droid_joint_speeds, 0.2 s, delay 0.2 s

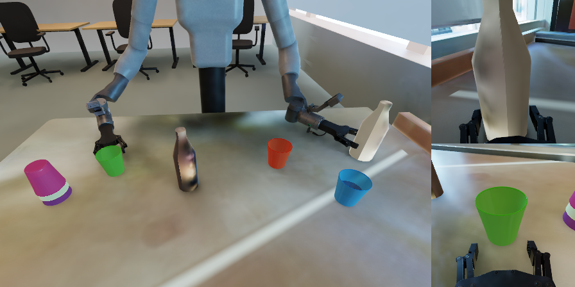R joints -12 24 13 -60 19 -23 45, 413 -377 39, 89 39 -24, 40 -92 0, 72. L joints 8 27 17 -69 -33 -31 46, 423 508 53, 73 68 -9, 68 -73 0, 71. Camera 1013 -12 514, -80 1 -60, 4 100 -3

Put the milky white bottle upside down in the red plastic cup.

[0.00, 0.00, 0.00, 0.00, 0.00, 0.00, 0.00, 0.00, 0.00, 0.00, 0.00, 0.00, -0.01, 0.00, -0.01, 0.06]
